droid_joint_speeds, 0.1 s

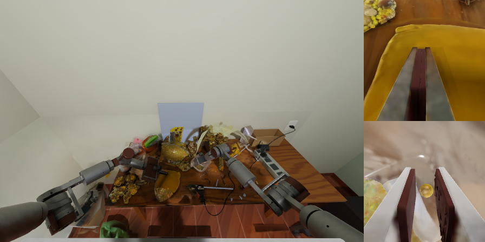R joints 142 -89 -128 -39 30 58 0, 648 -149 17, 41 16 -90, 38 -92 1, 13. L joints -118 -78 141 -59 -91 50 86, 526 113 53, 2 -83 -56, -100 -2 0, 0. Torso joints 217. Base. Camera 58 1 876, 80 0 -61, 0 -100 0

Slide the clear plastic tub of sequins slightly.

[-0.14, 0.07, 0.00, -0.26, -0.04, -0.13, 0.05, 0.84, 0.00, 0.00, 0.00, 0.00, 0.00, 0.00, 0.00, 1.00, 0.000, 0.000, 0.000, 0.00]
